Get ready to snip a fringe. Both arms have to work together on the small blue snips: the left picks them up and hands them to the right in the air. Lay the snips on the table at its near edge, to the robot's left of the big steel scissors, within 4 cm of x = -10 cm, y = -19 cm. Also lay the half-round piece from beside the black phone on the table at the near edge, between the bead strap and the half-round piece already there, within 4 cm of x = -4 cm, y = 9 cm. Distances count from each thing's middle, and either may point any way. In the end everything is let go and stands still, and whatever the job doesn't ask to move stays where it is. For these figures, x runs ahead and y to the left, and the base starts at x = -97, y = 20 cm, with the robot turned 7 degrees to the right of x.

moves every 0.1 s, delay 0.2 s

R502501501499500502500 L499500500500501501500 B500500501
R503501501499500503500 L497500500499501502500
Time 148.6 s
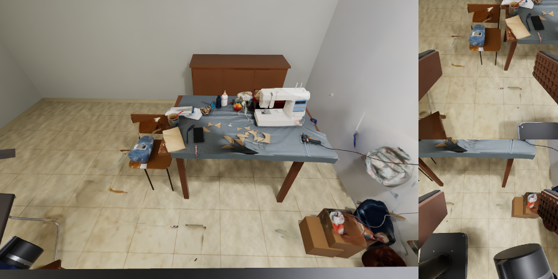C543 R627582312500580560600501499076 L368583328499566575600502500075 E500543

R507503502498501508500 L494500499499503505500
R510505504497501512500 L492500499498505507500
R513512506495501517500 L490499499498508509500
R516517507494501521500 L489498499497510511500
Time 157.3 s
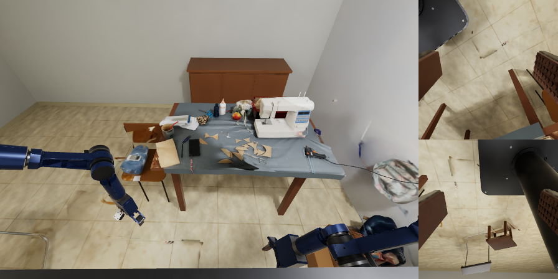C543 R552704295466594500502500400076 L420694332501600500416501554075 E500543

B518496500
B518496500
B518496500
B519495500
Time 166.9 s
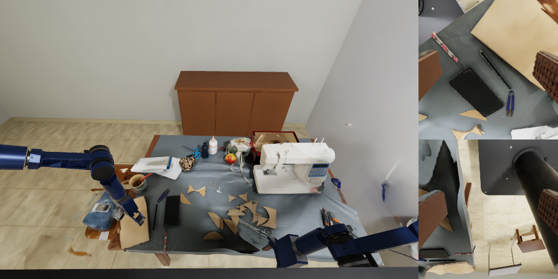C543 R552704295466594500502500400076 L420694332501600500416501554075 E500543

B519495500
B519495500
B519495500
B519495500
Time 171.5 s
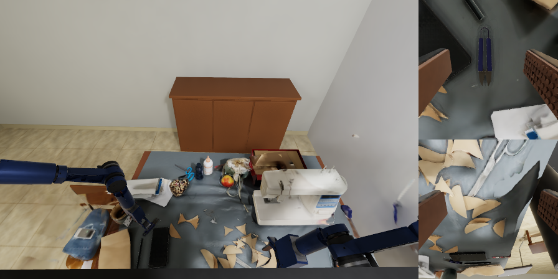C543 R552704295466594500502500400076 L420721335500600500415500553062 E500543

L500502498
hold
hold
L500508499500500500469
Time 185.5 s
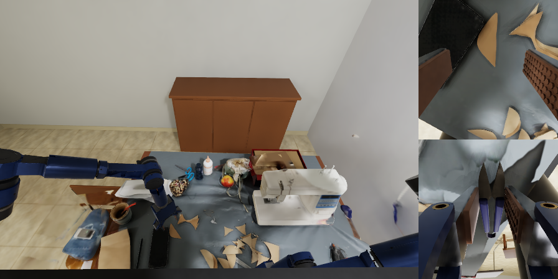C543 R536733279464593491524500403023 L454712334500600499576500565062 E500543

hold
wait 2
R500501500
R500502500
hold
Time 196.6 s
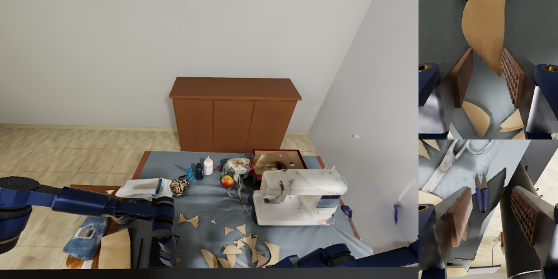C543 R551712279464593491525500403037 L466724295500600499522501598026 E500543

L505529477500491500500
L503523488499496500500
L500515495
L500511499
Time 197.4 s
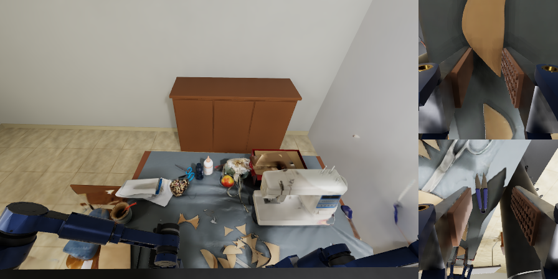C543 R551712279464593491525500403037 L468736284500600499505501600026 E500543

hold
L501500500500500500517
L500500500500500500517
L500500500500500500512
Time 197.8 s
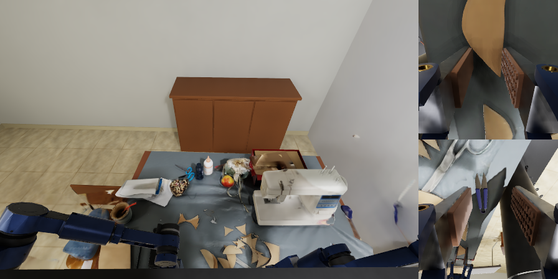C543 R551712279464593491525500403037 L468736284500600499505501600029 E500543

hold
hold
hold
hold
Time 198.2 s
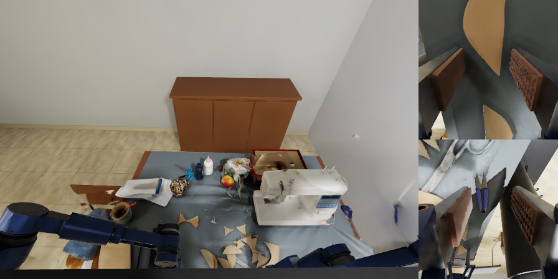C543 R551712279464593491525500403037 L468736284500600499505501600041 E500543

L500493500
L500486499
L501473500
L500463501
L501456501
L499452502
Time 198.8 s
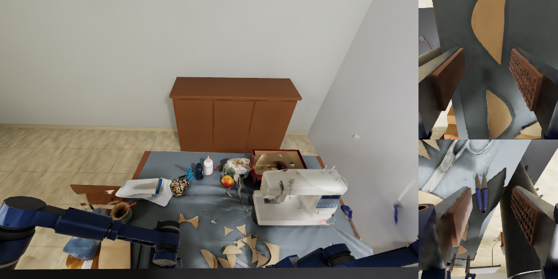C543 R551712279464593491525500403037 L469725283500600499505501600041 E500543

L500463502
L501476502
L500489502
L500498501
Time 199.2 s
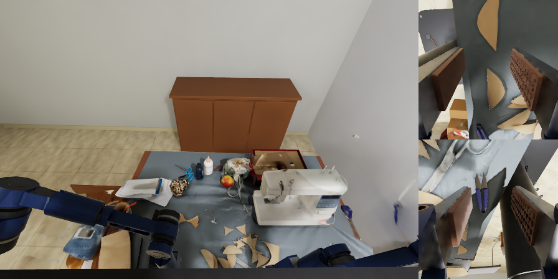C543 R551712279464593491525500403037 L469709284500600499505501600041 E500543

hold
hold
hold
hold
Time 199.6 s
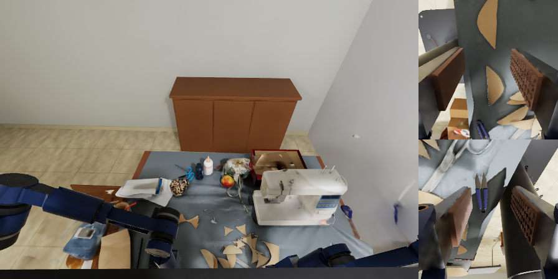C543 R551712279464593491525500403037 L469709284500600499505501600041 E500543

hold
hold
hold
hold
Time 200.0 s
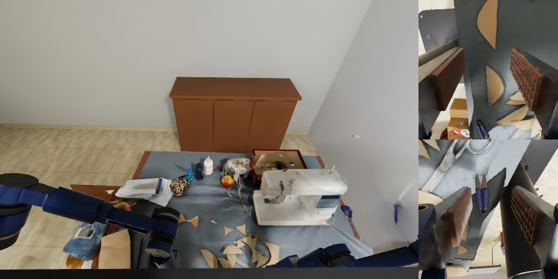C543 R551712279464593491525500403037 L469709284500600499505501600041 E500543

hold
hold
hold
hold
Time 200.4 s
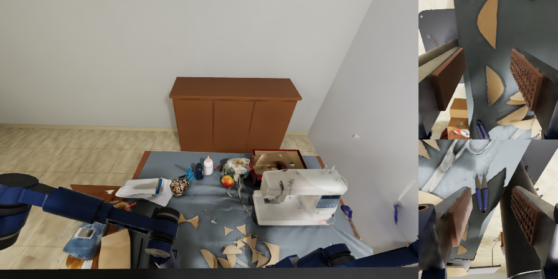C543 R551712279464593491525500403037 L469709284500600499505501600041 E500543

done
